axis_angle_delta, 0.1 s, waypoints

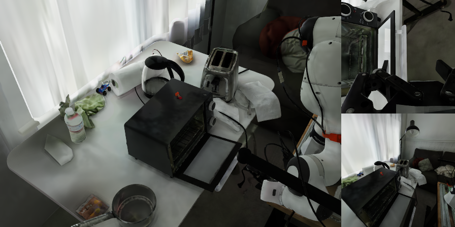R 163 343 97, 72 -38 -58, -64 -4 -77, 88. Camera 3 1075 1084, 42 -58 -69, -81 -58 0

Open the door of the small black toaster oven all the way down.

position: -0.1 0.0 -0.2; rotation: 0.70 0.69 0.17 0.5
